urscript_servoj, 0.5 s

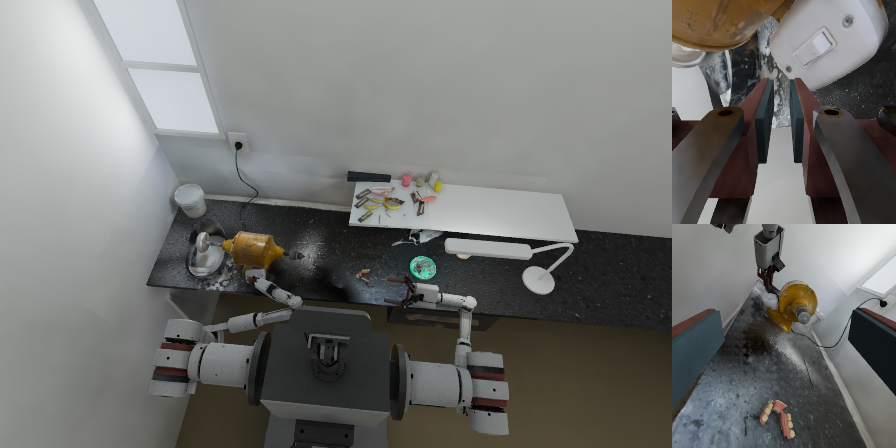R joints 103 -74 -83 -76 104 96 -133, 389 -183 141, 7 100 0, 71 -5 71, 76. L joints -100 -81 165 -114 45 137 -25, 406 351 83, 46 68 -57, -12 -59 -80, 11. Camera -186 -13 1389, 57 3 -82, 8 -100 2
servoj([1.8007, -1.2870, -1.4520, -1.3305, 1.8209, 1.6769, -2.3244]) # right
rq_move(8) # right
servoj([-1.7536, -1.4110, 2.8848, -1.9951, 0.7787, 2.3838, -0.4376]) # left
rq_move(221) # left

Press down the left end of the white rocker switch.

rq_move(7) # right
servoj([-1.6855, -1.3523, 2.8733, -2.0414, 0.8775, 2.3222, -0.3264]) # left
rq_move(255) # left
